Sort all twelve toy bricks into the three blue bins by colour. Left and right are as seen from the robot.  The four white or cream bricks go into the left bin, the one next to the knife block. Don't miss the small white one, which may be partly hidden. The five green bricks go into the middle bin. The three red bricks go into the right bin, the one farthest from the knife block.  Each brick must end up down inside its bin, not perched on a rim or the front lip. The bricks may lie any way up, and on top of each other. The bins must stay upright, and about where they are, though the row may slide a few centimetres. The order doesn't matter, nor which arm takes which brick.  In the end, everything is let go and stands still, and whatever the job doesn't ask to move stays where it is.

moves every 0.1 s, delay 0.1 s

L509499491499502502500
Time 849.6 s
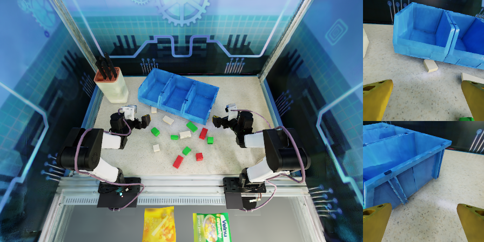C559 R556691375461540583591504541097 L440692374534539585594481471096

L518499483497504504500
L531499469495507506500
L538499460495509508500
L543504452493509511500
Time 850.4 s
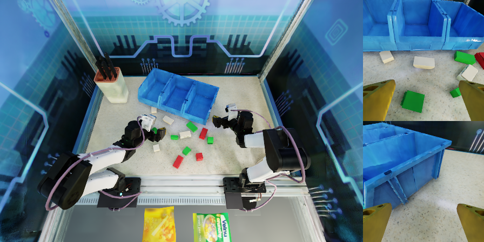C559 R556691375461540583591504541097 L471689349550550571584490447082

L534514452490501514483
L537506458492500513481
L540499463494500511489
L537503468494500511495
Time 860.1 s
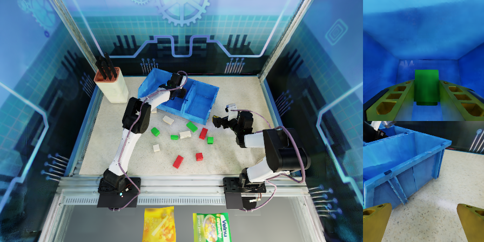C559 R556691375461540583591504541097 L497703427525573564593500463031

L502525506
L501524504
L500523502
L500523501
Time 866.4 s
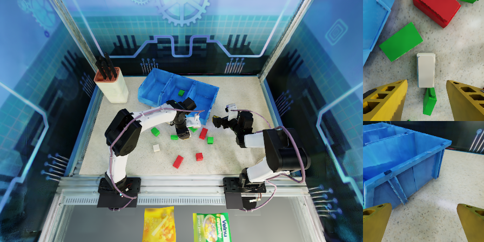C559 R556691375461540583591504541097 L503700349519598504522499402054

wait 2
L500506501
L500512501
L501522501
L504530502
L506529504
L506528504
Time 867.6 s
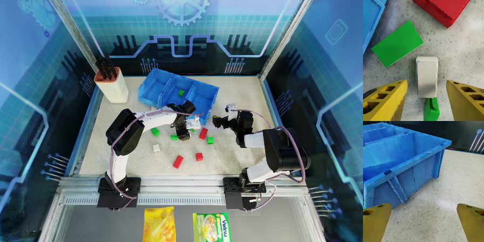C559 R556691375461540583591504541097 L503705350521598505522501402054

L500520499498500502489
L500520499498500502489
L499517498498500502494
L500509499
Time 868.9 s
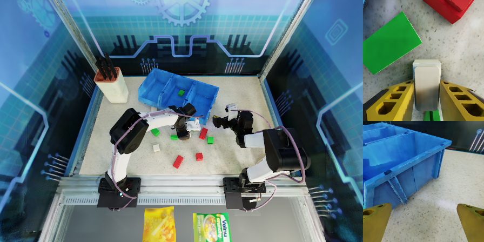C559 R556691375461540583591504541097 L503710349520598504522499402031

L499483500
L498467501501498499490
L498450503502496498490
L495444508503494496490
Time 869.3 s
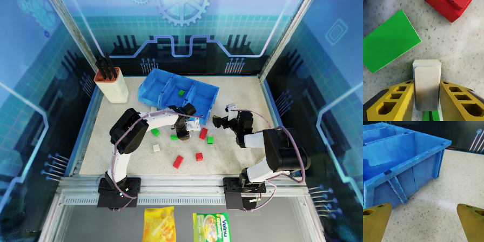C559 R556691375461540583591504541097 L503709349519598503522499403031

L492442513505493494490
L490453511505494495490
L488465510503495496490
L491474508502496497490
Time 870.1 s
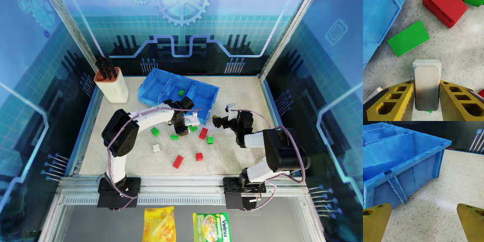C559 R556691375461540583591504541097 L501699351521598506528500404031

L498477506503498497490
L498479506503499497490
L500485505502499498490
L500494503
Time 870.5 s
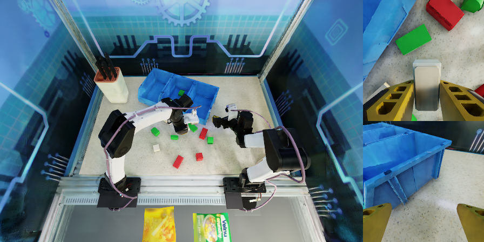C559 R556691375461540583591504541097 L501693352524597509529502404031

L500500500
L499502499
L500502500
L500502500
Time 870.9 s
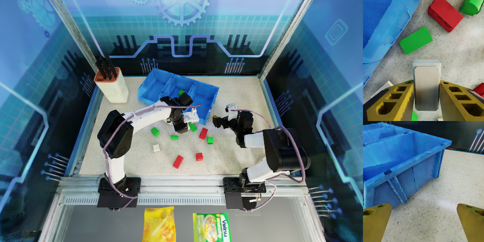C559 R556691375461540583591504541097 L500692352523597509529502404031

L500502501
L500502501
L500502500
L500502500
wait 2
L492496507502496498490
L483490514503492496490
L467482524505485493490
L458475531508481490490
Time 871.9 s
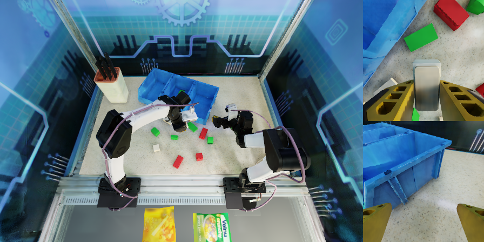C559 R556691375461540583591504541097 L497691355524597511534502406031

L452471538510479489490
L451469541511479488490
L451470543511479487490
L451472542510480487490
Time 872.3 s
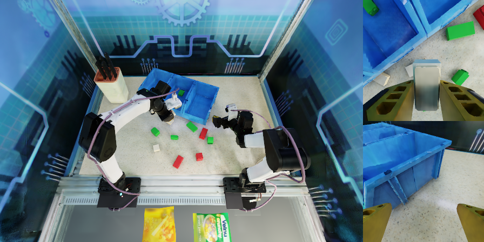C559 R556691375461540583591504541097 L476681370527592529560507420031

L455474545510481486490
L458476548510482486490
L464480556512482485490
L470482566514482485490
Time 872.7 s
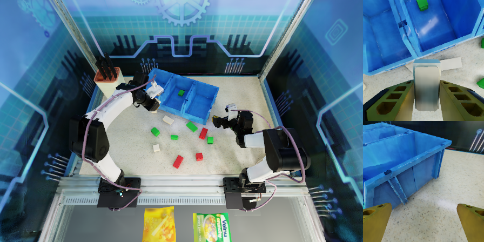C559 R556691375461540583591504541097 L456675383526587542578506438031

L483496577514481485490
L492512582513481485490
L506527580511485487490
L513532578511488489490
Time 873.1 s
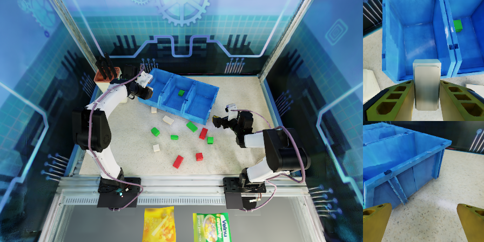C559 R556691375461540583591504541097 L450679404525580554590502456031

L520533576511492492490
L525535574510495495490
L527533566509498496490
L527533558507499498490
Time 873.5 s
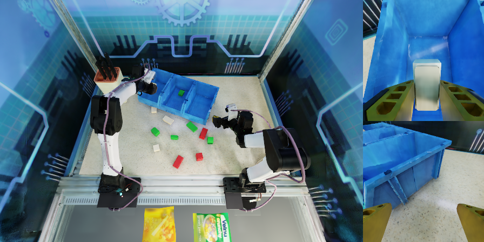C559 R556691375461540583591504541097 L453693426525576560593499463031

L526528545506500498490
L524525537505501499490
L519521526503501499490
L515519520
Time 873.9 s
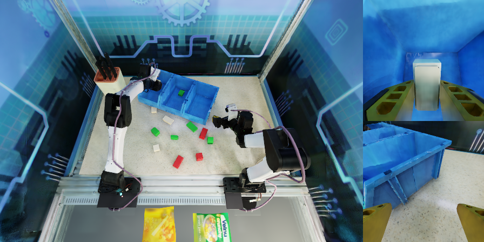C559 R556691375461540583591504541097 L458700439526573563593499463031

L513517512
L512517508
L510516505
L510516503
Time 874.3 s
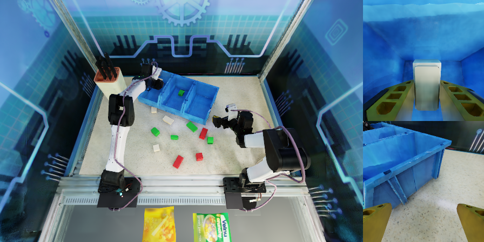C559 R556691375461540583591504541097 L459701442526573563593499463031

L509515502
L509514501
L509514501
L509514501
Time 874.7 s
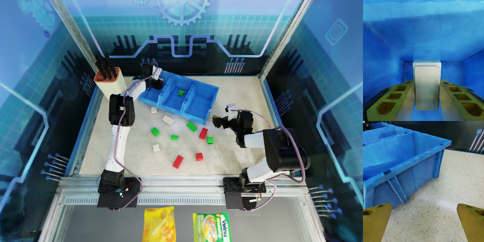C559 R556691375461540583591504541097 L459702442526573563593499463031

L509512501
L507505502
L504497504
L501496504
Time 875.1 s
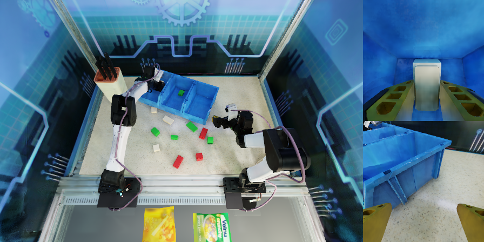C559 R556691375461540583591504541097 L461706441526574561593499462031

L500497504
L500498503
L499499502
hold
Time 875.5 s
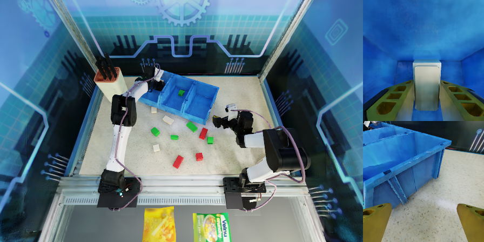C559 R556691375461540583591504541097 L462705442526573563593499462031

hold
hold
L499500500500500500514
L500500500500500500510
L500500500500500500509
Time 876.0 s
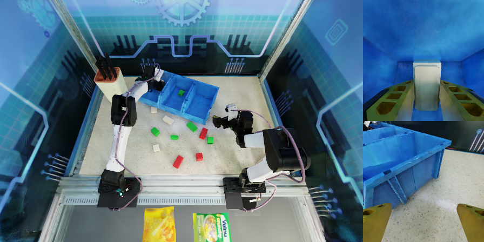C559 R556691375461540583591504541097 L462705442526573563593499462036

hold
hold
hold
L500486499
L500473499
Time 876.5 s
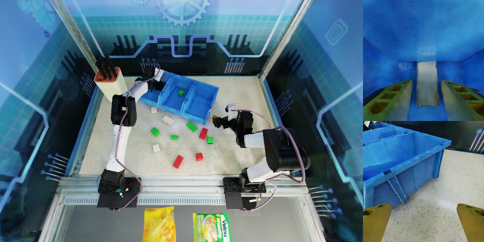C559 R556691375461540583591504541097 L462705442526573563593499462041

L500451498
L499436496
L501427480
L503430464495500501500
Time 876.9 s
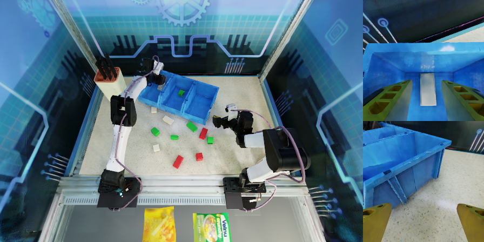C559 R556691375461540583591504541097 L462685446527568568593501462041

L507456434492500502500
L513465417493500502500
L518476408496507503500
L521476418502514502500
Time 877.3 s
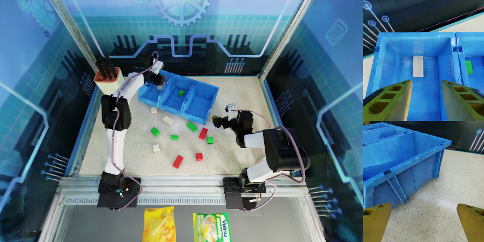C559 R556691375461540583591504541097 L466679422526577558592498460041

L519488423503524504500
L517498422501532506500
L520505419500539507506
L523508415499543508506
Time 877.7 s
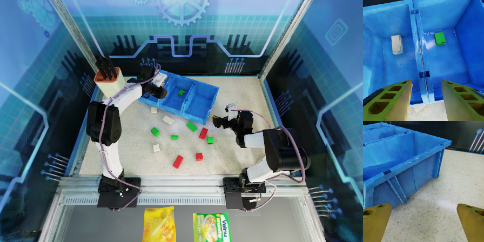C559 R556691375461540583591504541097 L470681399534581549581502441043

L525510411498545508506
L524513408496546508500
L520518404494546509500
L517522401493545509500
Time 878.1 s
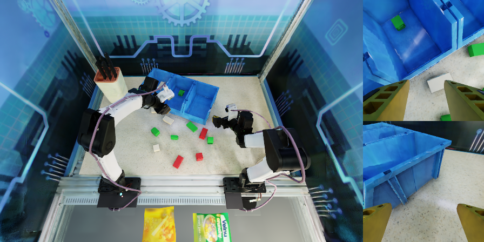C559 R556691375461540583591504541097 L478686376543585531550506413049

L514523405491545509500
L511521412491545509500
L507519430492537508500
L502521442492530506500
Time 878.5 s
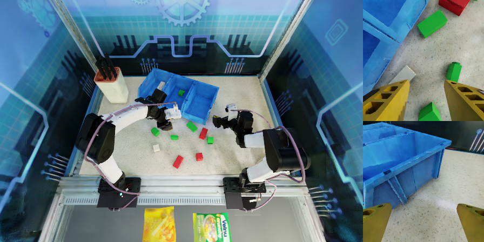C559 R556691375461540583591504541097 L485692355543590510511506401049

L497520456492519505500
L494519466492512503500
L493516472492508503500
L492513474492506502500
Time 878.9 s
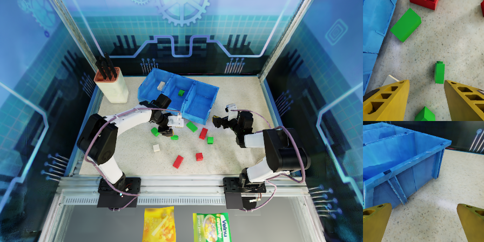C559 R556691375461540583591504541097 L486696350541591504498506400049

L494510476492505502500
L494508477492504501500
L494508477492504501500
L494508477492504501500
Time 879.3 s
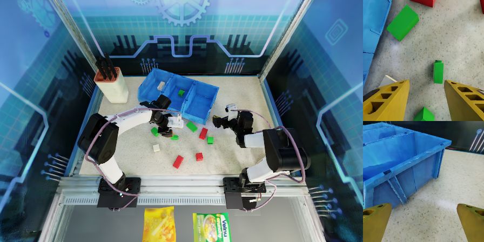C559 R556691375461540583591504541097 L486696349541591503497505400049

L494507479493504501500
L496503485495503501500
L497500491497502501500
L498498495
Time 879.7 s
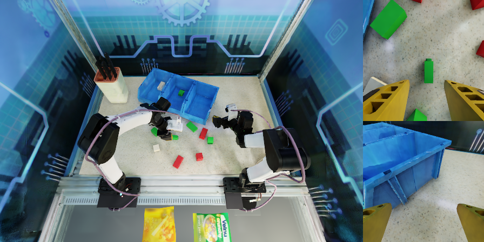C559 R556691375461540583591504541097 L485698345540591497494500400049

L499498498
L500498500
L500498501
L500498501
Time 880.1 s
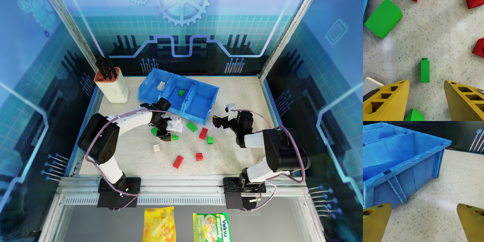C559 R556691375461540583591504541097 L485698344540592496493498400049

L500498501
L500498501
L500498501
L500498501
L500498501
L500498501
L500498501
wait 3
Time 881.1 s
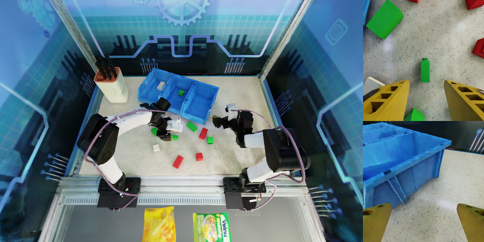C559 R556691375461540583591504541097 L485698344540591496493499400049

hold
L502507501
L505513502
L508523502
L511532503
L510534504
L508531505
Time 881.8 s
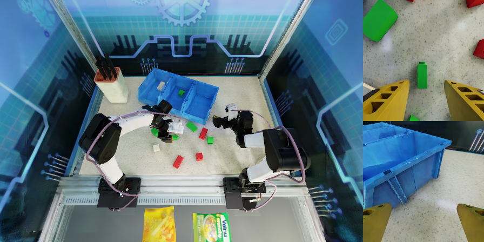C559 R556691375461540583591504541097 L487704342540592495491498400049

L506520507501497500500
L504515508501497500500
L502513507
L501513505
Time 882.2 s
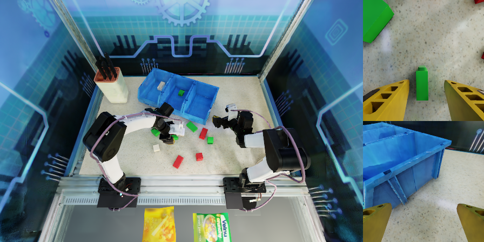C559 R556691375461540583591504541097 L488706343541591496491500400049

L500513504499497502478
L500513504499497502478
L500513503499498502489
L500511503
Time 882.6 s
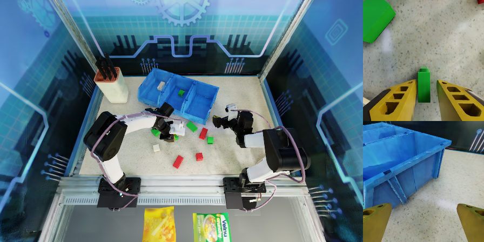C559 R556691375461540583591504541097 L489707344541591496492499400027

L500506502
L500501502
L500500501500499500483
L500500500500500500483
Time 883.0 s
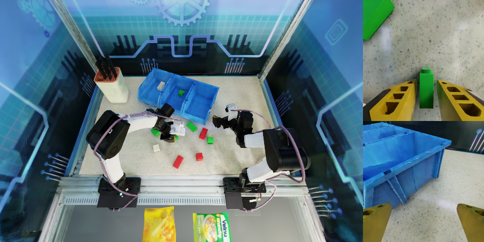C559 R556691375461540583591504541097 L489709344540592496493499400019

L500500500500500500491
L500500499500500500495
L500500499500500500495
L500500499500500500495
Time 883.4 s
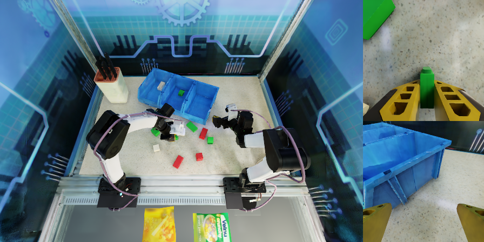C559 R556691375461540583591504541097 L489709344540592497493499400015

L497492500500500500486
L495484501
L491469507500496500490
L489454513501492499490
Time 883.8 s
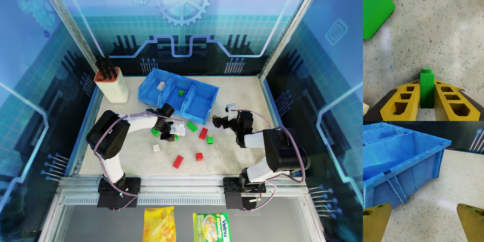C559 R556691375461540583591504541097 L488709344539592496494498400015

L490448519502489498490
L491448524503487498490
L492461518502489499490
L493472512500491500490
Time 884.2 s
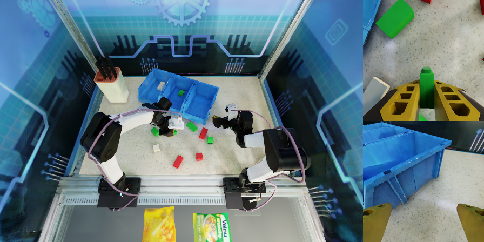C559 R556691375461540583591504541097 L487698349540591501503500400015

L494478507500494499490
L495479508502495499490
L496480509503497498490
L497480509503497498490
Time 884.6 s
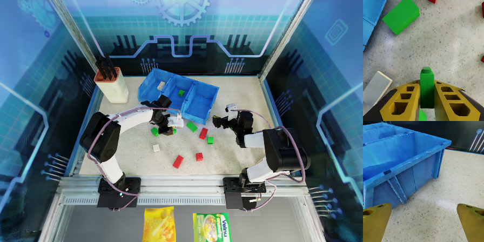C559 R556691375461540583591504541097 L486698349539592500507497400015

L498479508503498498490
L498479508503498498490
L499481508503498498490
L499488505502499498490
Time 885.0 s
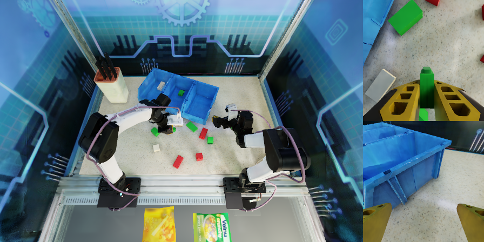C559 R556691375461540583591504541097 L485694350540592502508499400015

L499496501
hold
L501502498
L501502499
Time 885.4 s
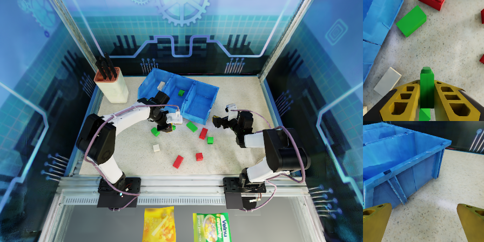C559 R556691375461540583591504541097 L485692351541591504509500400015

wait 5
L501501499
L500502498
L500496510500493500490
L500490522500485499490
L500481543501474499490
L500475561502465499490
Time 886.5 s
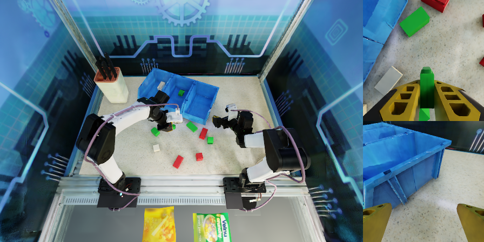C559 R556691375461541583591504541097 L485690354542591506516499401015

L498477574501459500490
L495483577498456501490
L496499580497454501490
L498513580497454501490
